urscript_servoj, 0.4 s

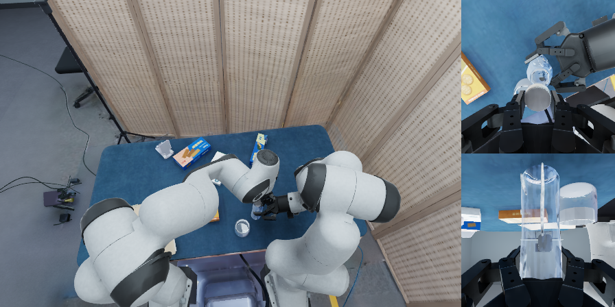R joints -23 8 3 -161 67 107 -34, 286 -142 116, 3 94 -35, -100 3 0, 43. L joints -25 -8 -29 -137 -7 128 -69, 270 -137 231, -4 1 -100, -43 -90 1, 32. Camera -106 -13 1163, 56 -2 -83, -4 -100 -1
servoj([-0.4100, 0.1400, 0.0516, -2.8058, 1.1750, 1.8660, -0.5868]) # right
rq_move(126) # right
servoj([-0.4450, -0.1445, -0.4995, -2.3903, -0.1181, 2.2363, -1.2037]) # left
rq_move(158) # left

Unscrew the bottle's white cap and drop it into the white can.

servoj([-0.4104, 0.1440, 0.0512, -2.8049, 1.1740, 1.8659, -0.5907]) # right
rq_move(244) # right
servoj([-0.4870, -0.3687, -0.4945, -2.6444, -0.2273, 2.2979, -1.0942]) # left
rq_move(255) # left
